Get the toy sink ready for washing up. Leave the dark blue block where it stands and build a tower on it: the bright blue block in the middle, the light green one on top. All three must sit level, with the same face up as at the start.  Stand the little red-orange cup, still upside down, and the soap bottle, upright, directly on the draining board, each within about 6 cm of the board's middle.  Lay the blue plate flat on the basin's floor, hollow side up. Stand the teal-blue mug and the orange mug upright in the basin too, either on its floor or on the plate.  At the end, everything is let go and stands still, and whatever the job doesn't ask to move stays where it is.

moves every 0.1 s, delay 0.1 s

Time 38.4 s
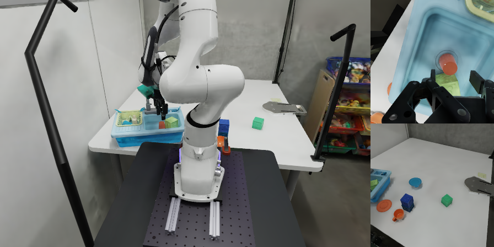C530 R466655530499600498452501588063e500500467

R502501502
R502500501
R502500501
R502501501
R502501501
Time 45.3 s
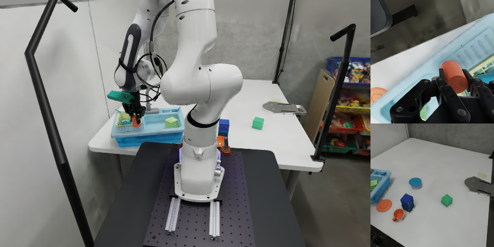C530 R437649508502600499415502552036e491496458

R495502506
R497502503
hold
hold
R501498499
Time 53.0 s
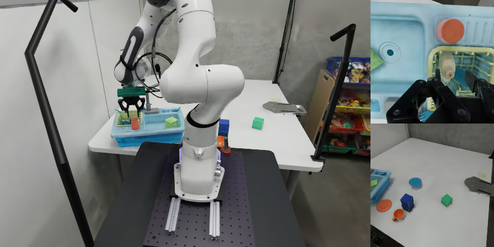C530 R431652527500600497401500483048e493506472

R501510504503501498500
R501511503503501499500
R501510503503501499500
R502508502502502498500
R504506500502502498500
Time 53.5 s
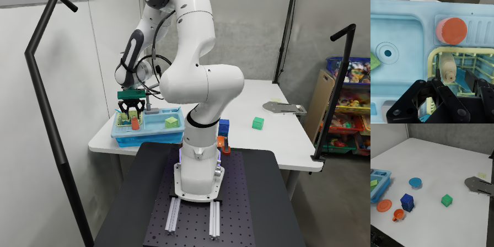C530 R430655526500600497401499483048e492507473

R503504501502502498500
R502503502503501498500
R502502502503501498500
R502502502503501498500
R502502502503501499500
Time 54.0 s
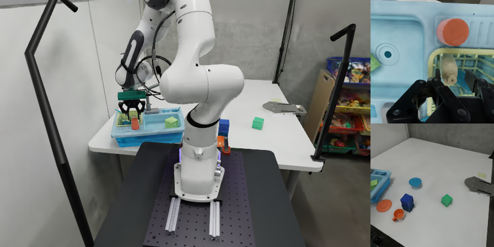C530 R431656526500600497401500484048e492508473

R502502502502502499500
R502502501
R502501499
hold
R501500499501500500460
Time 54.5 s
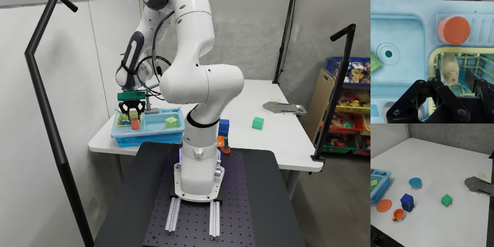C530 R431656527501600499401501485048e491508473

R501500499500500500460
R501500498500500500460
R501500498500500500465
R501499499500500500475
R501499499500500500476
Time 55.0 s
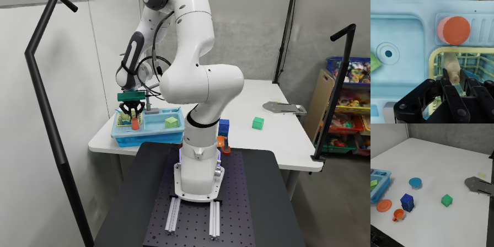C530 R431656527501600500401501485024e491508473

R501499499500500500476
R501499499500500500476
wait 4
R501492500
R500484501
R500485502
R500486501
R501489499
R501492498
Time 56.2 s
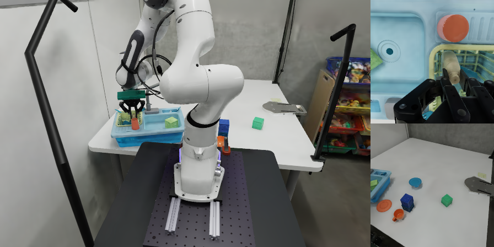C530 R431654528501600501401501485024e491507472

R500494498
R500494499
R500494499
R501495500
R500497501
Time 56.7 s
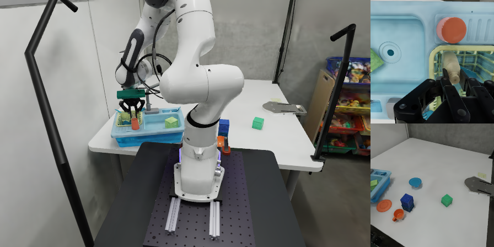C530 R431653527501600500401501486024e492506471

hold
hold
hold
hold
hold
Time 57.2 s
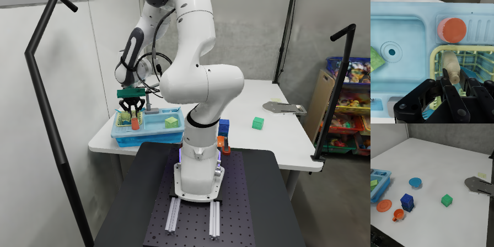C530 R431652527501600500401501485024e492505471

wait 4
R502492498500502500490
R505482495500505500490
R505472494500513500490
R506464494500519499490
R506461492501525499490
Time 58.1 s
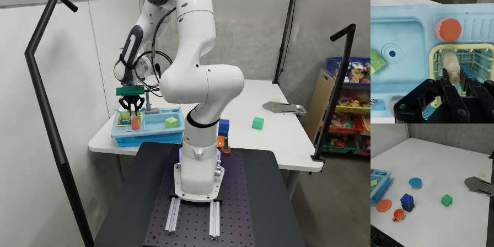C530 R431649527500600498400500491024e493504469

R505461490501528498490
R504463487501529498490
R503464486501530498490
R500467483501530499490
R498468482502530499490
